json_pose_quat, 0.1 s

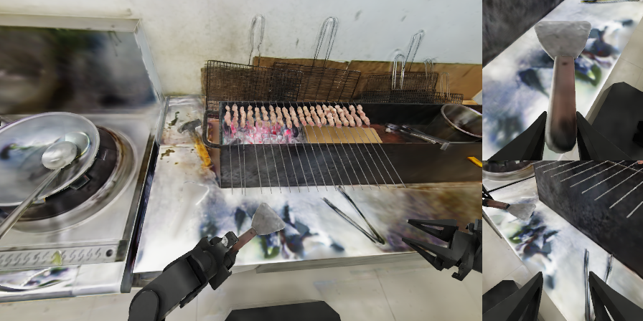R 358 -165 230, 62 61 -50, 72 -69 5, 49. L 368 253 107, 43 -61 -66, -82 -57 0, 30. Camera 277 270 667, 55 -9 -83, -7 -100 7
{"right": {"position": [0.358, -0.165, 0.230], "rotation": [0.176, -0.789, -0.354, -0.470], "gripper": 0.049}, "left": {"position": [0.368, 0.253, 0.107], "rotation": [0.189, 0.810, -0.421, 0.363], "gripper": 0.030}}

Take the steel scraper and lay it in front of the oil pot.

{"right": {"position": [0.362, -0.151, 0.218], "rotation": [0.198, -0.773, -0.410, -0.441], "gripper": 0.050}, "left": {"position": [0.371, 0.205, 0.112], "rotation": [0.214, 0.781, -0.463, 0.359], "gripper": 0.000}}
